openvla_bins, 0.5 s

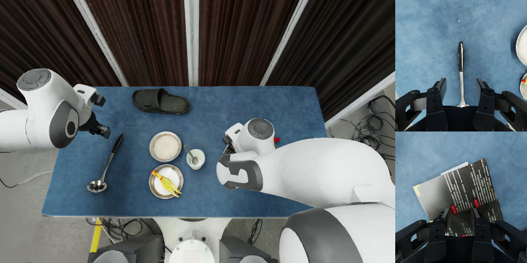R 171 113 882, 1 37 93, 80 -56 22, 32. L -352 5 767, 0 36 93, 95 29 -11, 45. Camera 893, 0 -37 -93

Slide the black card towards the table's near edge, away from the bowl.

128 131 135 128 128 128 97 128 128 128 128 128 128 136
